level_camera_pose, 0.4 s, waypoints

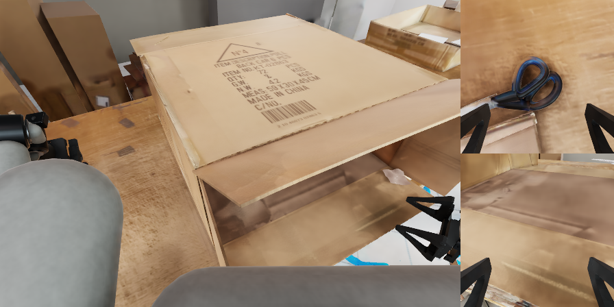R 388 458 257, -74 21 64, 66 0 75, 89. L -474 463 431, -18 83 53, 94 -1 34, 89. Base. Camera 541, -1 71 70, 100 1 0
R597615314426521564566500575089 L382616358482583553594499534089 B500500500

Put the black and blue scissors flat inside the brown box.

R597614314425520563565500576090 L381616360480584550593499537088 B500500501
